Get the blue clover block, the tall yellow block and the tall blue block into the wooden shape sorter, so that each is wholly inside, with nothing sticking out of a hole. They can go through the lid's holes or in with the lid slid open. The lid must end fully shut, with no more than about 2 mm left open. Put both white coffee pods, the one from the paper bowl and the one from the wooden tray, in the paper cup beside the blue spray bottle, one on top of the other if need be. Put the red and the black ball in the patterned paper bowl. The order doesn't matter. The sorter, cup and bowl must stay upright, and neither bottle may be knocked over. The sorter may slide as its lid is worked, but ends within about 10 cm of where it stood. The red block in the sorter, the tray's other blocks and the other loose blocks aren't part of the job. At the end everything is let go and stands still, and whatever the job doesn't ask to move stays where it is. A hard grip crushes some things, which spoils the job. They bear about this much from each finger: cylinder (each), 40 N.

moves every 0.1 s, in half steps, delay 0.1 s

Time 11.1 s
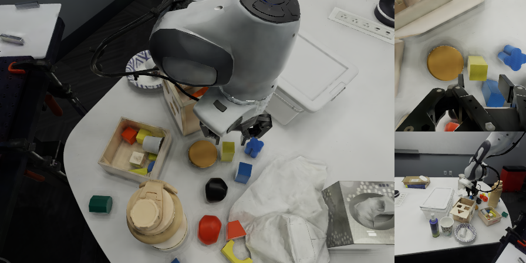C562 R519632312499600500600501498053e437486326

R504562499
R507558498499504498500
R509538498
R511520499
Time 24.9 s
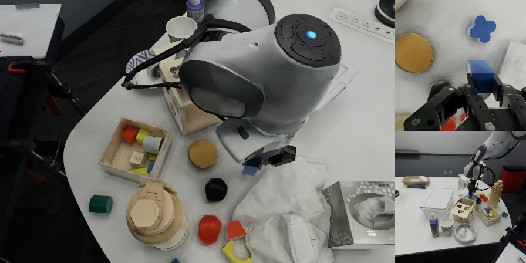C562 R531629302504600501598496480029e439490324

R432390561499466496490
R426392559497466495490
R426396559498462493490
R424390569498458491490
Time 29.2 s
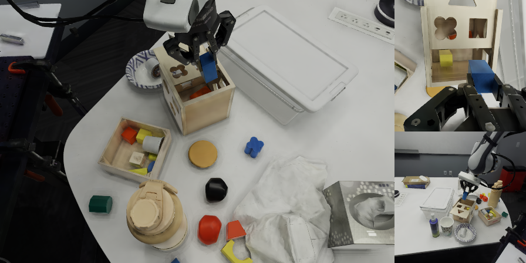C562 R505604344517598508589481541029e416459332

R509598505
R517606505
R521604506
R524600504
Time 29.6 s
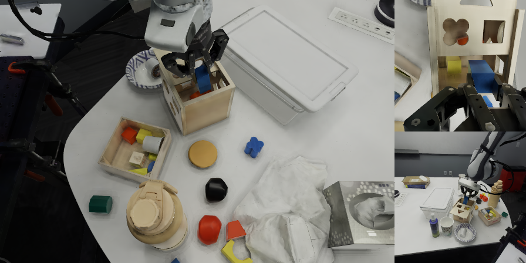C562 R503616344515599507590483541029e422465333

R526590503
R527580501
R524570502
R524564502
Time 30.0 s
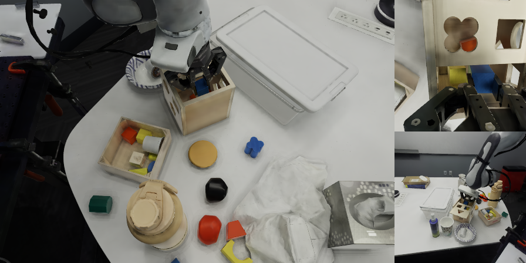C562 R503626344515599507590484541029e428471333

R522550504
R522536504
R520524503501500498514
R518518503501500498508
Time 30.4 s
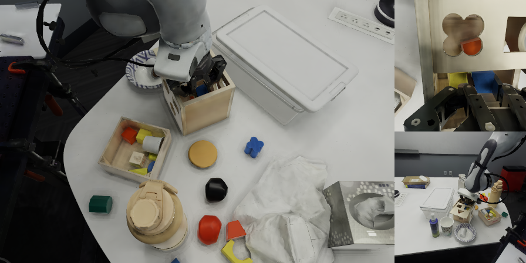C562 R504630344515599507590484541029e430475333

R518516503501500498508
R514516502
R512498501
R508476500
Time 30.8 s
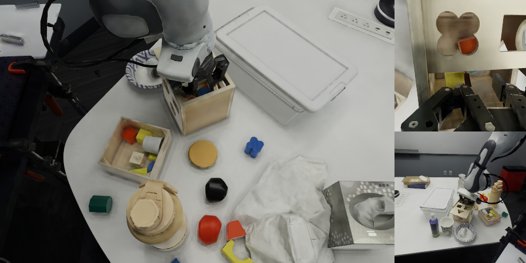C562 R505630344515599507590483541037e431475333

R504434501
R500398500
R494372498499494504500
R487360494496490507500
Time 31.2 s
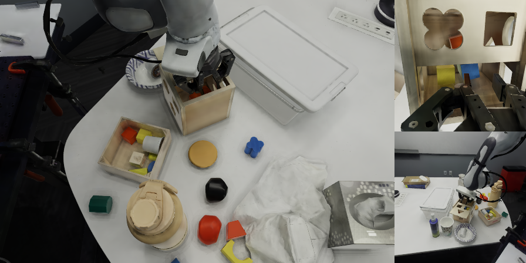C562 R509623345518598508589481541037e428472333

R496384476493480511500
R506412460491474512500
R519460443488472513500
R535496433488472513500
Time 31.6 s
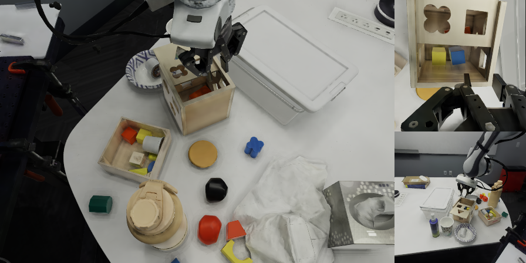C562 R512608342514599508585484550037e423465332

R545524431491474512523
R553544431491476512523
R557556434491478510519
R560562439491478510509
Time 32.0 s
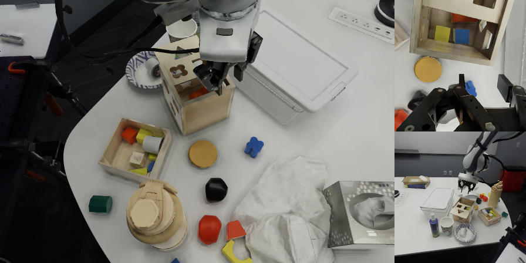C562 R519611333510599507579488560060e426469328

R559564443491478510500
R560564448491478510500
R557568449491478510500
R554566452491478510500
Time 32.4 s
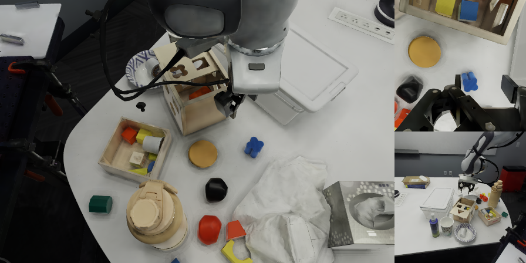C562 R527620325506600505573492568060e433479325

R541552463492484508500
R535548468492486508500
R530542473492486506500
R526536474492486506500
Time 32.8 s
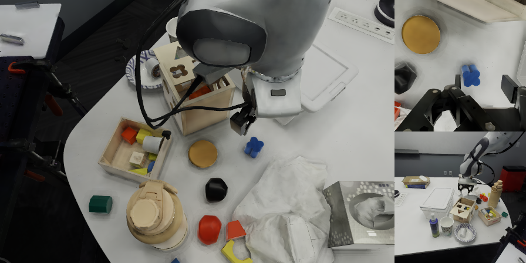C562 R532627321504600504568494573060e438488323

R521532475492488506500
R514524479492492506500
R511520482492492506500
R509516484492492506500
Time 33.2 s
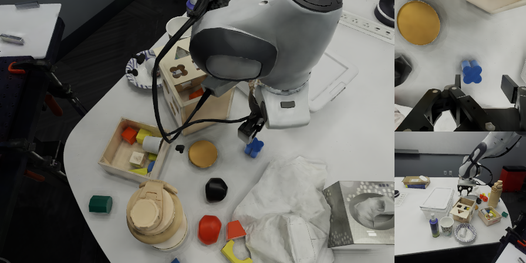C562 R535632319503600503565495576060e440494323

R509516484494492507500
R507516481494492507500
R507518481492494506500
R507516483492494506500
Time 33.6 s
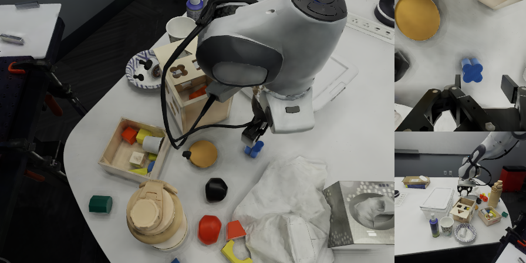C562 R536634317502600503563496577060e442497322

R504512486492494506500
R501506490493496504500
R499502489493496504500
R497500489495496505500
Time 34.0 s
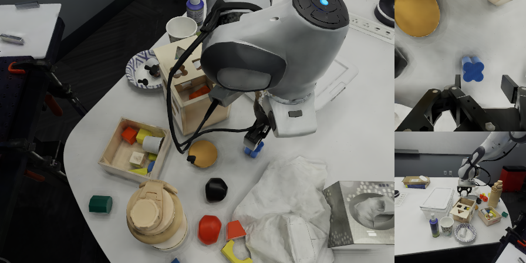C562 R537635317502600503563497578060e442499322

R497498489495496505500
R496498491495498505500
R498500493
R497500495
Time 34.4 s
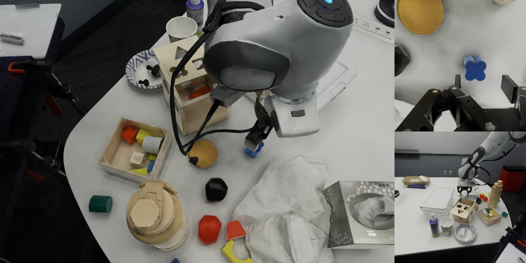C562 R537635316500600501561499580060e442499322

hold
hold
hold
hold
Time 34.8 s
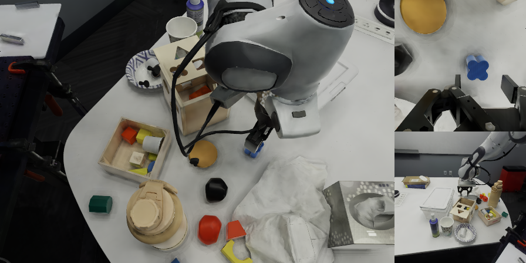C562 R537635315500600500561500579060e442500322

hold
hold
hold
hold
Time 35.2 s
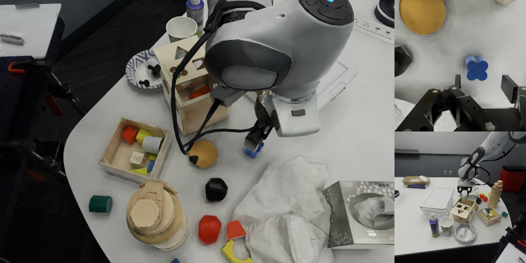C562 R537635316499600500561500579060e442500322

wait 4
R499514502
R499530502
R499548502500502500500
R501562502
R506564502
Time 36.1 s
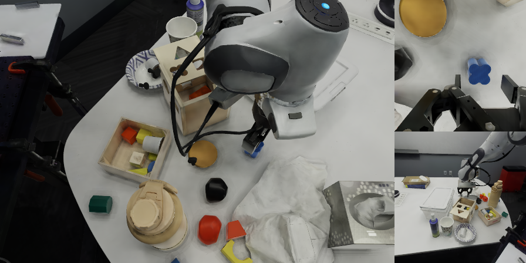C562 R535639316498600500562502579060e443502322

R510558503
R516540502500502494500
R518524503500502494500
R518510501500502494460
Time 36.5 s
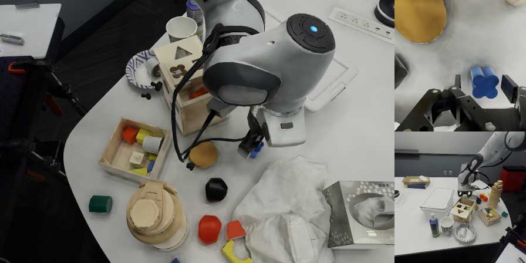C562 R535646316497600500562502578060e444507322

R516504500502502494460
R513502499502502494460
R510502501502502494460
R508504500501500496464
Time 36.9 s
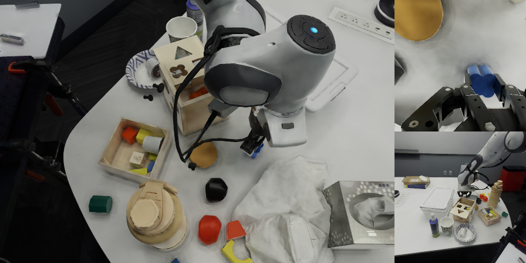C562 R536646316498600500562501578035e444508322

R504504501501500496465
R502484501501500498465
R499464502
R490424508502506501490
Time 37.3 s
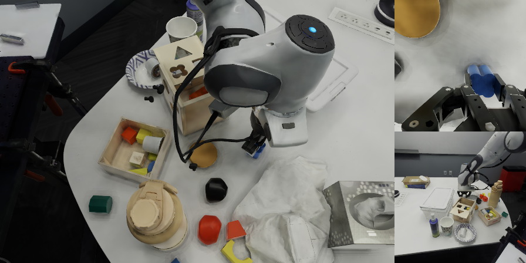C562 R537646316500600499562500578035e444507323

R478384513502512501490
R461348523501520502490
R440328532501526504490
R435366528502520507490
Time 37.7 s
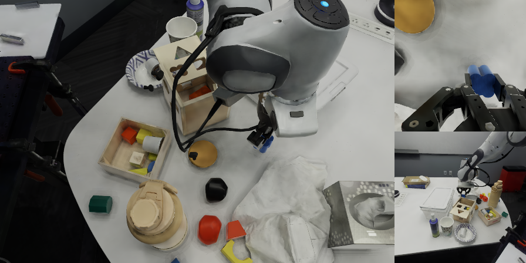C562 R540632317504600499568498573035e442498324

R418368534502522509490
R408370535502526509490
R398376541502528509490
R392380550502528509490
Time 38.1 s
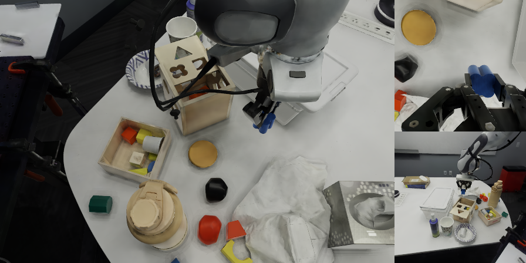C562 R535615322504600499577498564035e435483328

R383404558504526509490
R376426560504524507490
R374456560504522507490
R379476557503520505490
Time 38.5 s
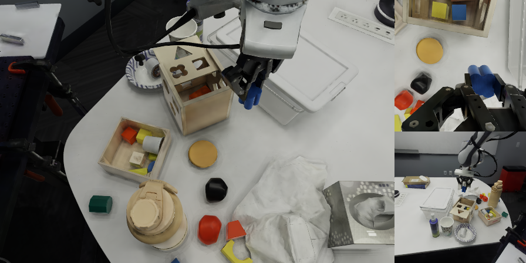C562 R523605330501600499584499554035e427471332

R404486541501514502490
R417494534501514502490
R428496528501512502490
R435498526502512501490
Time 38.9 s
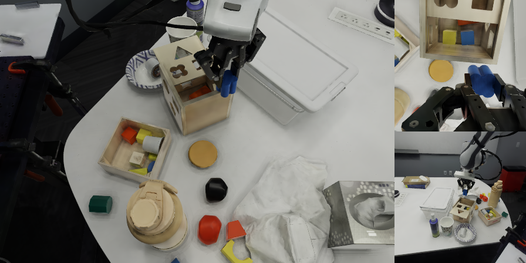C562 R514606336500600499588500548035e423466335

R441496526502510501490
R449490520502506501490
R455488515502506501490
R460488512504506501490
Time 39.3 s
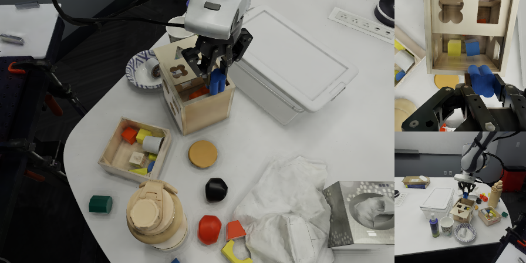C562 R509608339500600499589500545035e422465336

R461488512504506501490
R461490514
R462490517
R462490517502504501490
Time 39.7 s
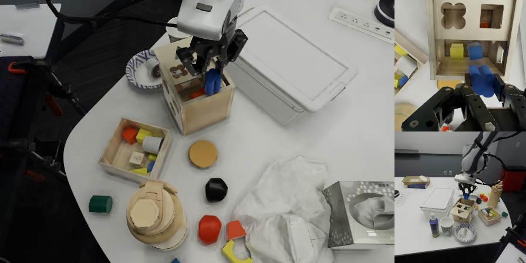C562 R507609340500600499590500543035e421465337

R467488514
R470484511
R473482507
R476480504
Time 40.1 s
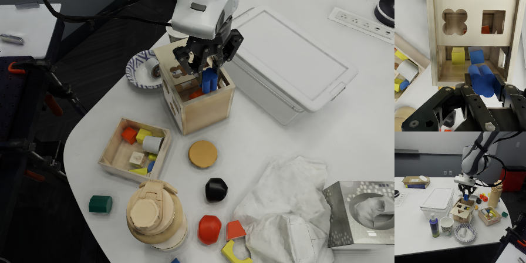C562 R506610341500600499591500542035e421464337

R476480504
R476480504
R478482505
R484486504
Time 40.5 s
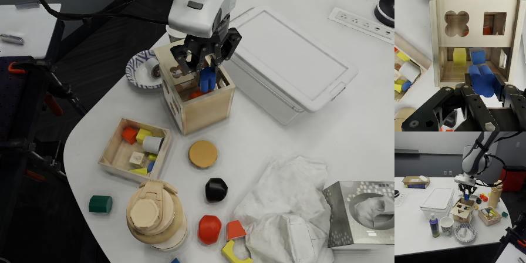C562 R504609341500600499591500541035e420463337

R491492502
hold
hold
R502506499
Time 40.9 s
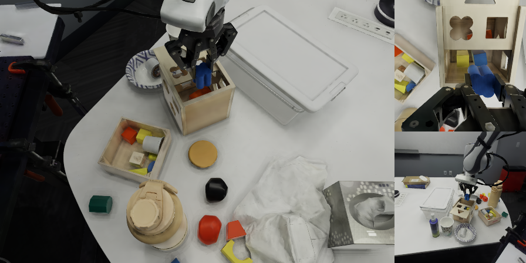C562 R502607342500600500591500541035e418461337

R504506499
R504506499
R504506499
R504506499
R504506499
R504506499
R504504499
R506504500
R506502500
R506500502
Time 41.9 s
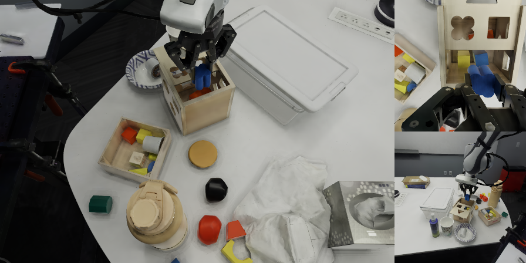C562 R502608342500600500591500541035e418462337

R504500501
hold
hold
hold
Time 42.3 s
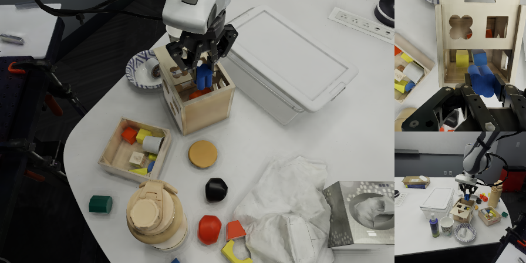C562 R503608342500600500591500541035e419463337

hold
R501518498
R501538496
R501560496
R503570497
R505564497
R508556502
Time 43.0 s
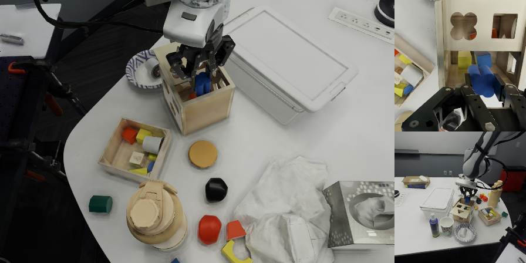C562 R502616341499600499591501541035e422466338

R509544505
R509536506
R507526506
R505522505
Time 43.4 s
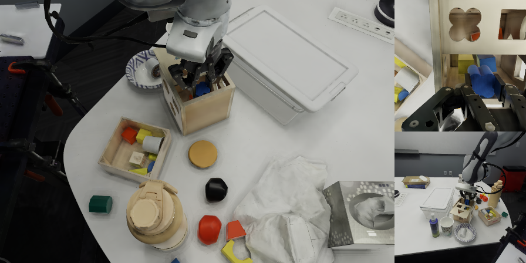C562 R502622340499600499591501541035e426470339

R505520505
R505520505
R505520505
R505518505
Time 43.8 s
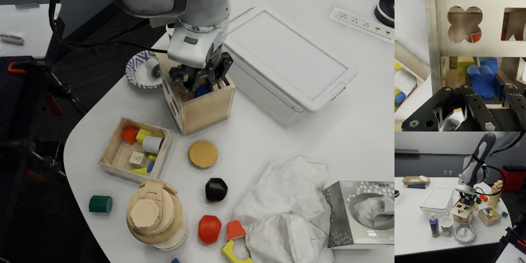C562 R503625340499600499591501541035e427472339

R505514505
R505508505
R505504505502500499523
R503502505502500499523
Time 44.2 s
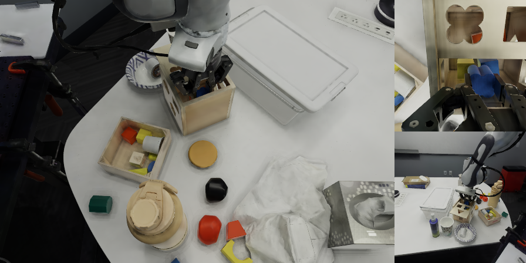C562 R503627340499600499591501541035e428474339

R503500505502500499523
R501500504502500499515
R499500504502500499505
hold
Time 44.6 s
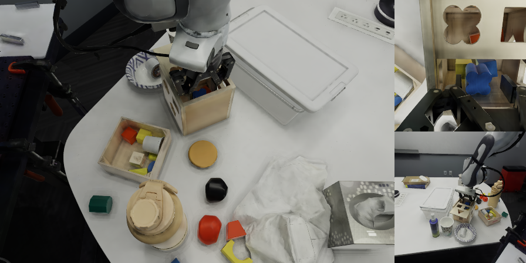C562 R503627341500600500591500541058e429474338

hold
hold
hold
hold
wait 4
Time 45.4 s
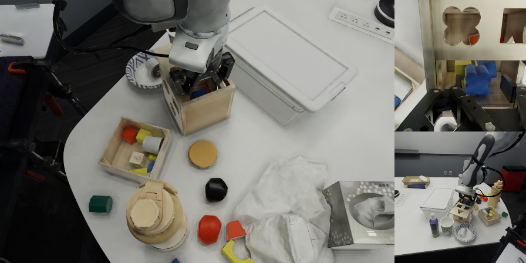C562 R503627341500600500591500541058e428473338

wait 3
R500480500
R500460500
R498432508
R492408514499498502500
R476414537499494504500
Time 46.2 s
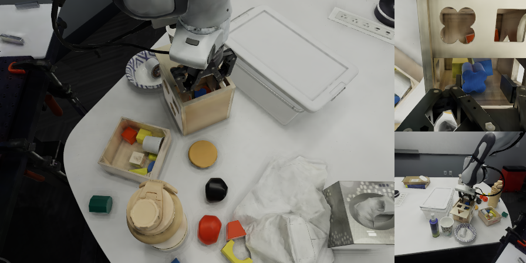C562 R505622342502600501591498542058e426471338

R462430556497490505500
R452450570497488505500
R449468575495486505500
R451476576495488505492
